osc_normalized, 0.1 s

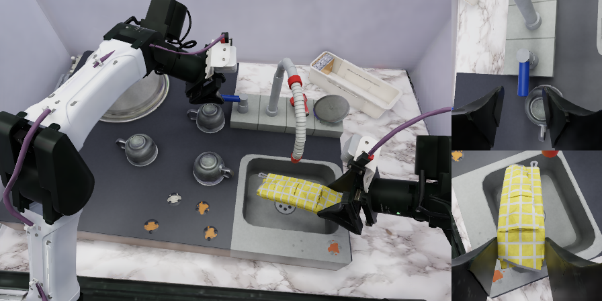R 216 -193 172, 36 76 -54, 90 -44 -3, 57. L 478 21 197, 14 -81 -57, -96 3 -27, 48. Camera 3 1 695, 52 1 -85, 1 -100 0

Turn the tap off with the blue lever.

[-0.055, -0.046, 0.005, -0.012, 0.011, 0.018, 0.63, 0.000, 0.000, 0.000, 0.000, 0.000, 0.000, -0.10]
